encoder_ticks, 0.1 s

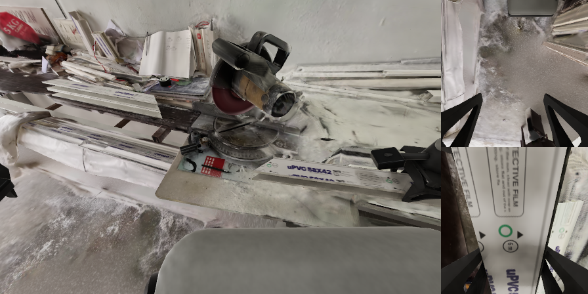R joints -117 95 -121 -115 8 19 -67, 273 -378 105, -1 -1 -100, 98 -20 -1, 59. L joints -124 119 -109 -102 -5 -23 -89, 183 480 172, 0 0 -100, -100 1 0, 87. Torso joints 640. Base. Camera 63 61 468, 70 0 -72, -1 -100 -1
713,3130,676,739,2134,2265,1289,59,638,3402,802,885,1995,1788,1036,87,640,0,0,2048

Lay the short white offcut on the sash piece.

703,3114,671,650,2164,2368,1310,18,638,3402,802,885,1995,1788,1036,88,640,0,0,2048
